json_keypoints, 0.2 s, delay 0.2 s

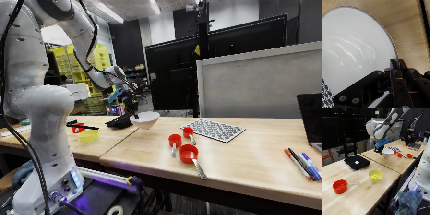R 441 -77 99, -18 -41 -89, 32 84 -45, 7. Camera -275 -558 339, 90 38 -23, 36 -92 -13
{"arm": {"points": [463.0, -28.0, 206.6, 436.7, -88.5, 105.5, 445.1, -66.2, 93.5]}}

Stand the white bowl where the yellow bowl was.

{"arm": {"points": [434.5, -6.9, 213.4, 391.1, -55.8, 112.3, 401.9, -41.6, 102.8]}}
